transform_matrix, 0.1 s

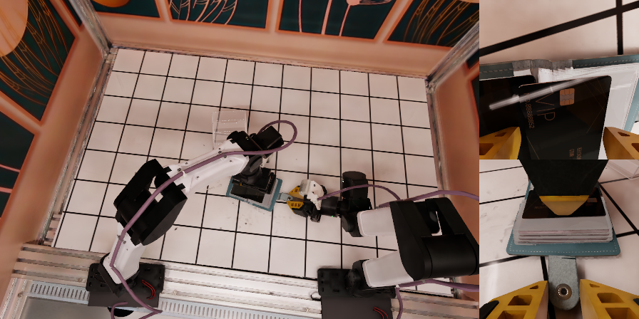R 224 -142 16, 26 86 -44, 95 -30 -3, 20. L 260 -38 23, -9 -20 -98, -32 -92 22, 56. Camera 17 12 868, 36 0 -93, 2 -100 1
right matrix: 0.154 0.954 0.258 0.224 0.410 -0.300 0.861 -0.142 0.899 -0.027 -0.438 0.016; gripper: 0.020
left matrix: 0.943 -0.320 -0.086 0.260 -0.331 -0.922 -0.199 -0.038 -0.015 0.216 -0.976 0.023; gripper: 0.056

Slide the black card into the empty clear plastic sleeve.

right matrix: 0.155 0.954 0.258 0.224 0.411 -0.300 0.861 -0.142 0.898 -0.028 -0.438 0.016; gripper: 0.018
left matrix: 0.944 -0.322 -0.078 0.259 -0.331 -0.920 -0.209 -0.049 -0.004 0.223 -0.975 0.027; gripper: 0.057
